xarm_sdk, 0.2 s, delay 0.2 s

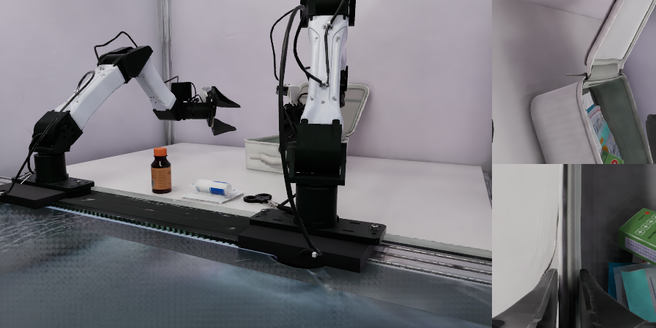R 414 -81 82, 7 85 -52, 100 -8 0, 8. L 622 192 134, 71 -71 -1, -35 -37 86, 85. Camera -570 -490 237, 87 46 -19, 47 -88 0
right.set_servo_cartesian([413.6, -80.8, 82.2, 179.7, -58.6, 85.4])
right.set_gripper_position(80)
left.set_servo_cartesian([622.4, 192.3, 133.9, 90.9, -30.5, 44.6])
left.set_gripper_position(838)

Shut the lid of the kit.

right.set_servo_cartesian([386.3, -35.1, 81.7, 182.9, -59.5, 95.2])
right.set_gripper_position(0)
left.set_servo_cartesian([622.3, 192.3, 134.1, 90.9, -30.5, 44.6])
left.set_gripper_position(850)
